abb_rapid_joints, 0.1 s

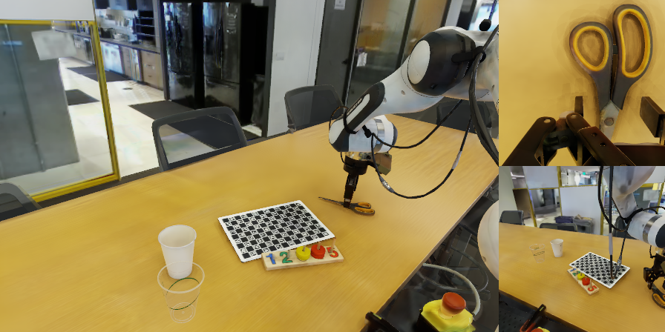R joints -49 51 3 -87 -2 139 -65, 487 -507 25, 1 0 -100, -33 94 0, 60. Camera 105 450 593, 60 -68 -42, -74 -68 4
MoveAbsJ [-48.9,50.6,3.1,-87.5,-1.9,139.1,-64.5], vmax, fine, tool0;
g_MoveTo 60.2;

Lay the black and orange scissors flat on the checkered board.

MoveAbsJ [-48.9,50.6,3.2,-87.4,-1.6,138.9,-64.5], vmax, fine, tool0;
